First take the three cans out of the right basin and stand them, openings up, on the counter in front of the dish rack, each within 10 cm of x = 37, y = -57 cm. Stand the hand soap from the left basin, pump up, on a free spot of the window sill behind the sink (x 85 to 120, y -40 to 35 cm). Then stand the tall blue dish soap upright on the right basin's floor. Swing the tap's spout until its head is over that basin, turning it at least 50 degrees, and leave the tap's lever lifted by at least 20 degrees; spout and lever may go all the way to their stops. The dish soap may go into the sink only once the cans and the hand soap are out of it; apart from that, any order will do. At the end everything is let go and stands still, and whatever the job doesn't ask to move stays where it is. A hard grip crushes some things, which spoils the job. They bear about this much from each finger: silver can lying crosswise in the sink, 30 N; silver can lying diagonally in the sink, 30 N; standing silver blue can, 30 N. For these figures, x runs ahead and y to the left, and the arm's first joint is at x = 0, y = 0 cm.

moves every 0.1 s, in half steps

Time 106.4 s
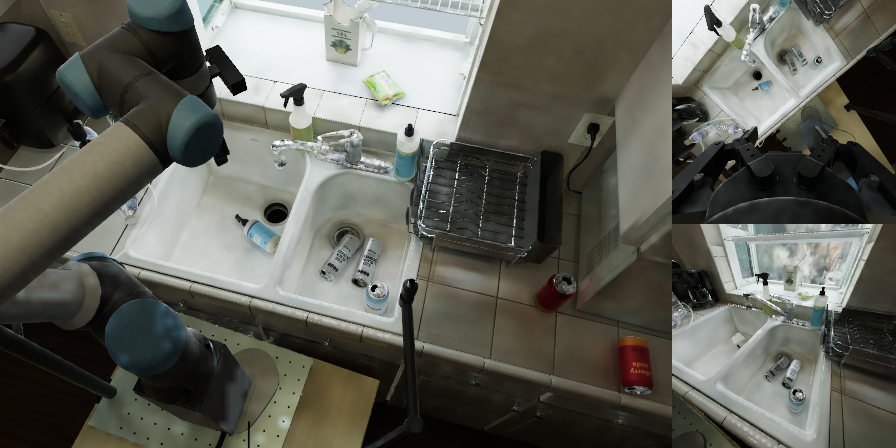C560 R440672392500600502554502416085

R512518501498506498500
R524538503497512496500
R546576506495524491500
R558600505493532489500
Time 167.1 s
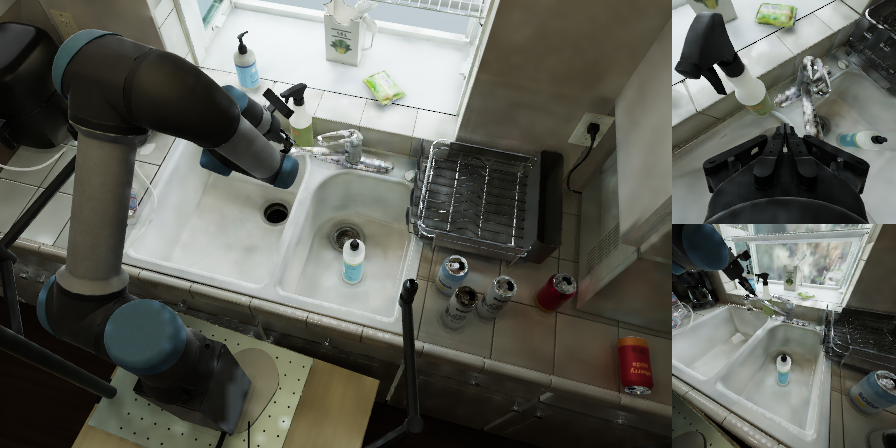C560 R467760466539587532563500422001

R519500444
R523502446
R525502447
R527502447
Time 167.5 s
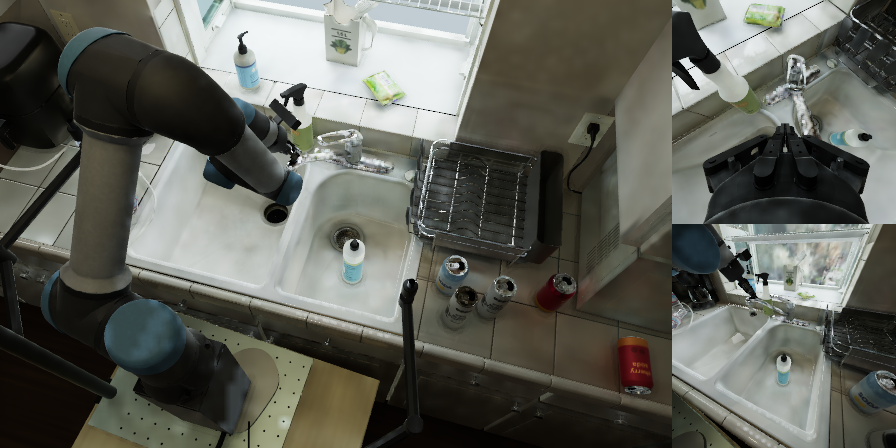C560 R472760456539586532563500422001

R528504449
R530504449
R532504451
R536506452
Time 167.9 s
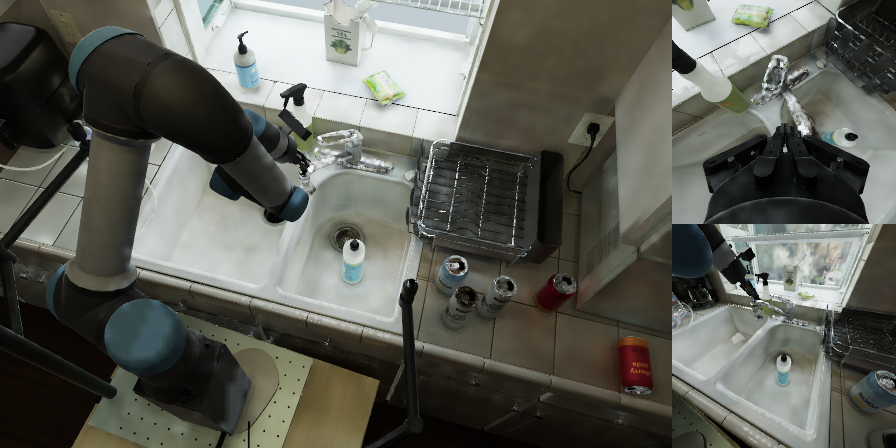C560 R478759448539586532563500422001

R538506454
R541506457
R541506459
R546504465
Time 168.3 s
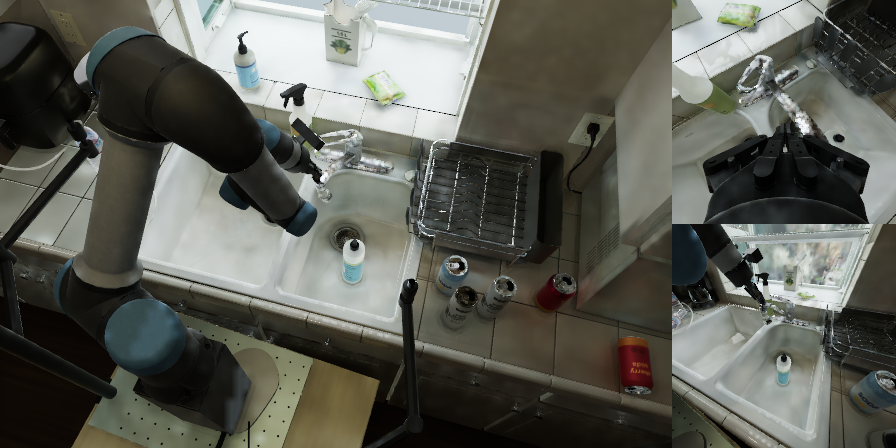C560 R486760441539587532563500422001

R548500468
R552498472
R551498474
R549498480
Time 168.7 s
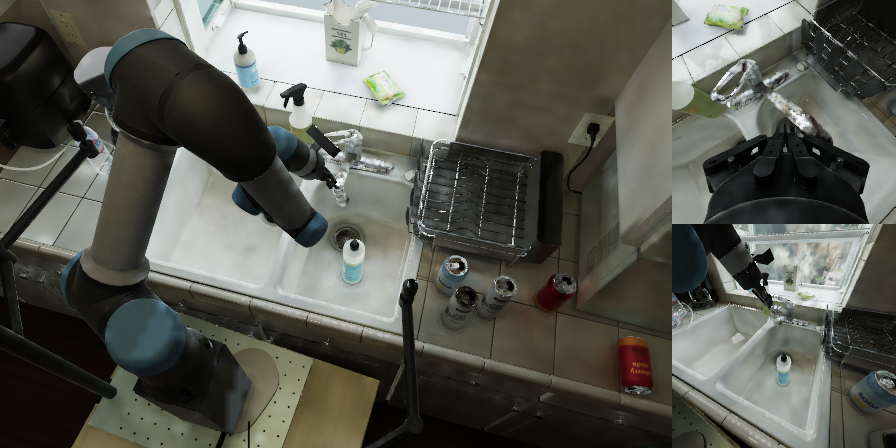C560 R495760436538587532563500422001

R546498483
R529498491
R513500495
R485500508
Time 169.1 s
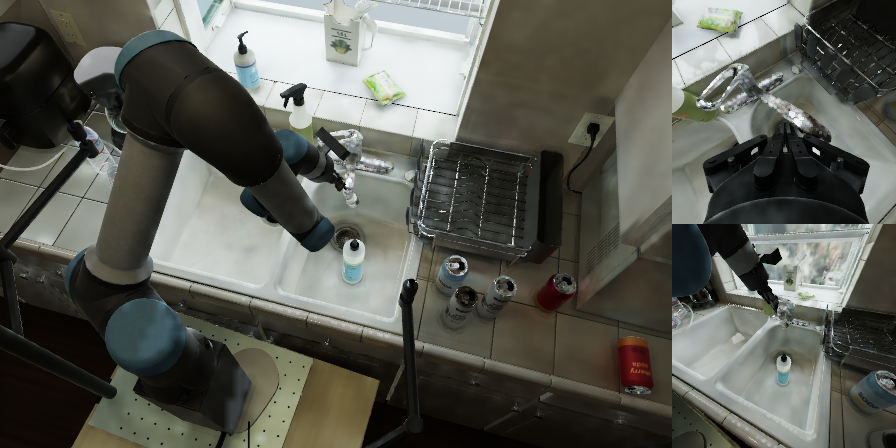C560 R499760435538587532563500422001

R466500516
R442500545503504492499
R432500566507506489499
R430500594512510483499
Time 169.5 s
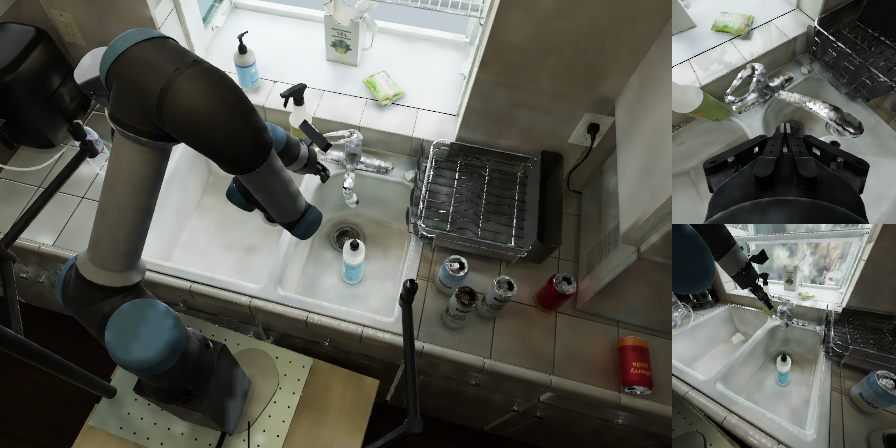C560 R489760444543584533561500421001

R435500603514510484499
R456506593512510483499
R475512576510508487499
R504518551505504493499
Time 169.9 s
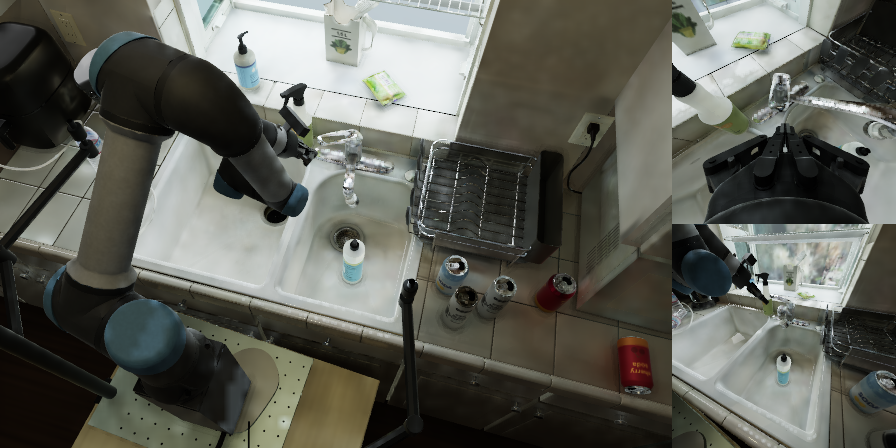C560 R482762459552577536557500418001

R518520538
R518514516
R507506507
hold
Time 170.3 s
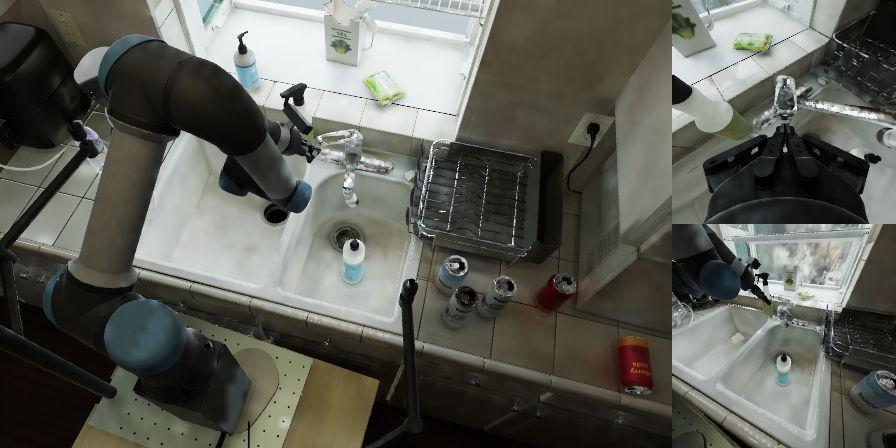C560 R484764463553577536557500418001

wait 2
R509490507
R517478512
R524468517
R526464517
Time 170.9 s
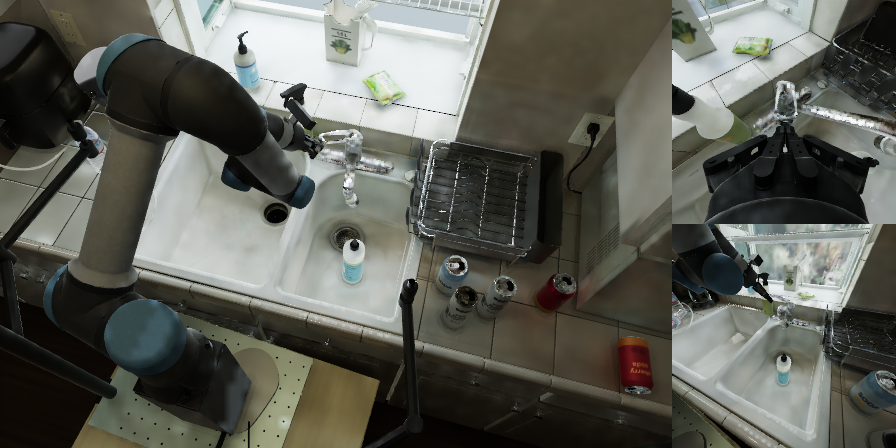C560 R487761464553577536557500418001

R530462520
R532462522
R532464522
R532466522
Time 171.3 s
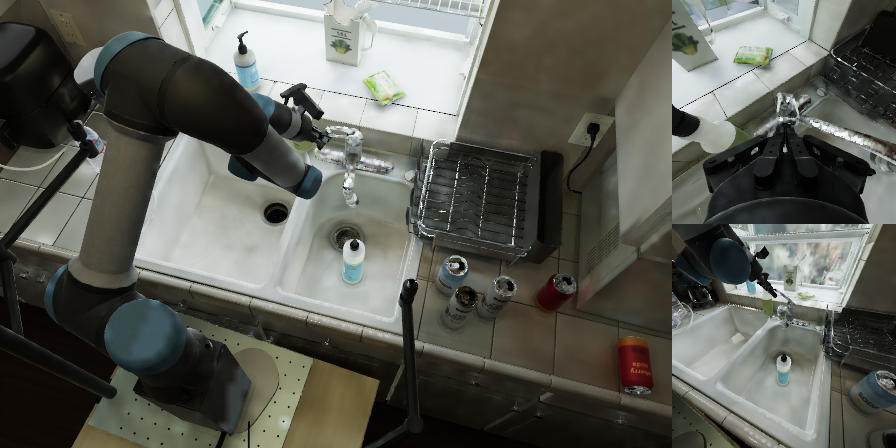C560 R492756468553577536557500418001

R526472517
R520478515
R511484509
R507488507
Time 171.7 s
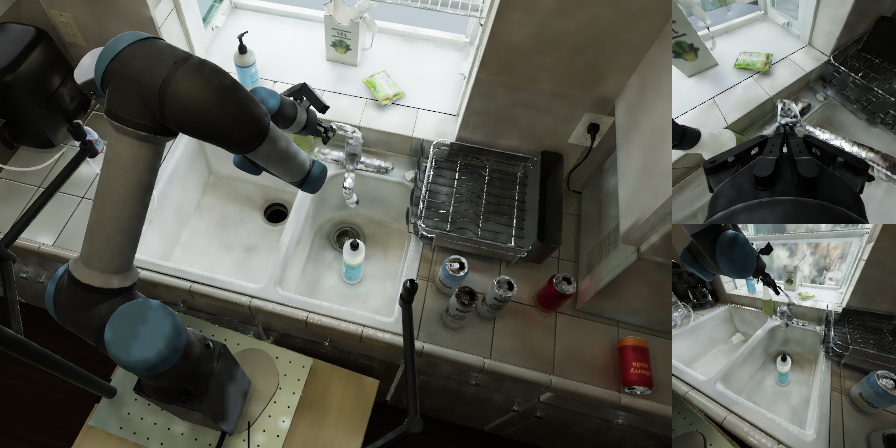C560 R494754470553577536557500418001

R503490504
R504490502
R504490502
R504490502
R502494502
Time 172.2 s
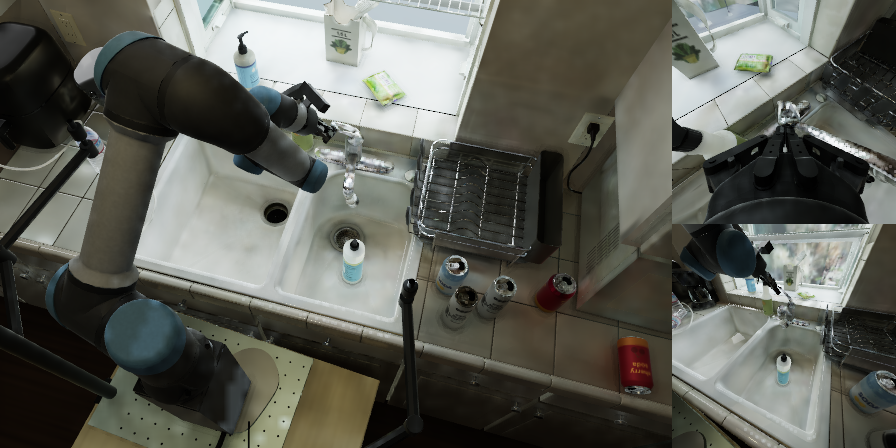C560 R495753470553577536557500418001

hold
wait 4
R487496492
R474492483
R451476468500502500540
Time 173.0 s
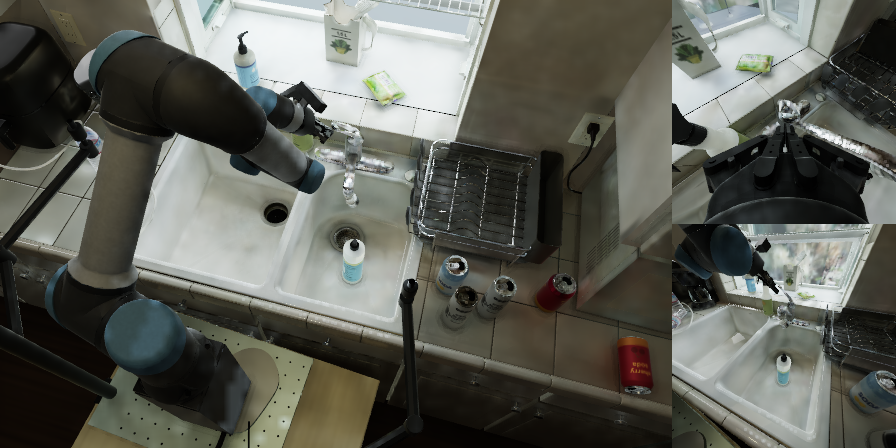C560 R492751468553576536556500417001

R439466458500502500540
R435454456500500500540
R439452456498500500540
R454460466498500502540
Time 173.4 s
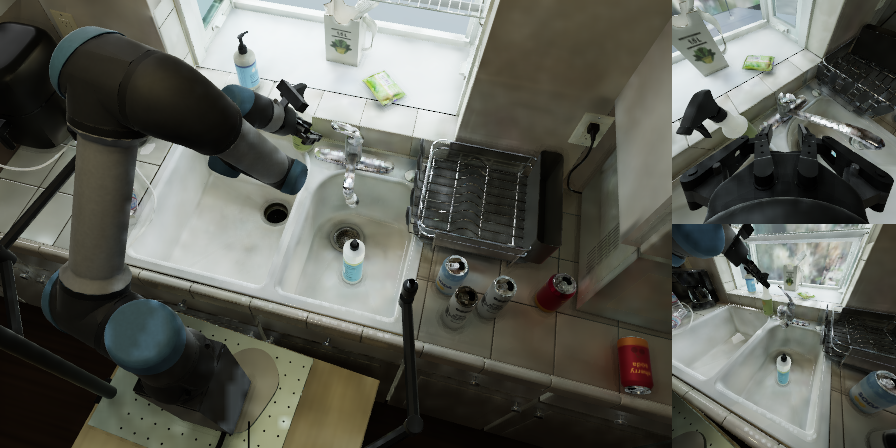C560 R482742461554576536556500417047

R463474473498500502540
R481492488500500502532
R489502493498500500519
R497508496498500500506
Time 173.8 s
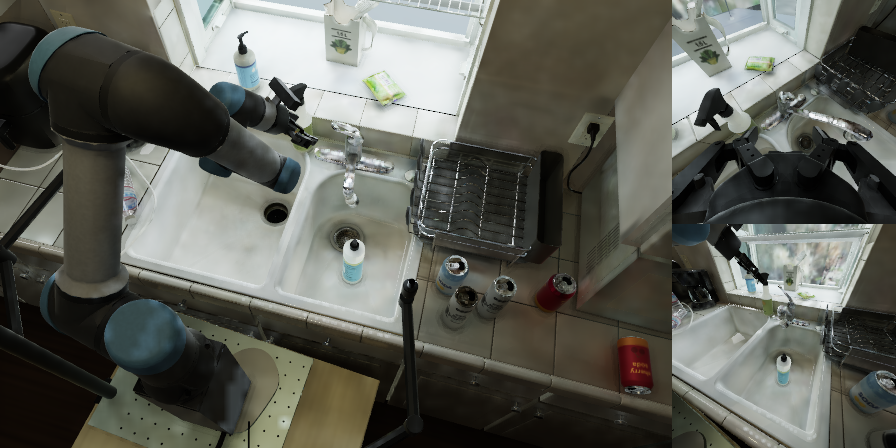C560 R479739459554576536556500417085

R495508495
R494508497
R496510498
R498508496
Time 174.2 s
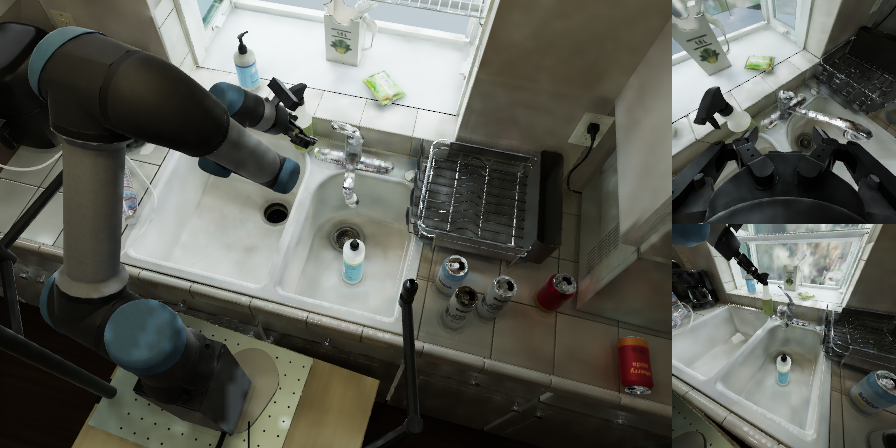C560 R478740459554576536556500417085

R498506498
hold
hold
hold
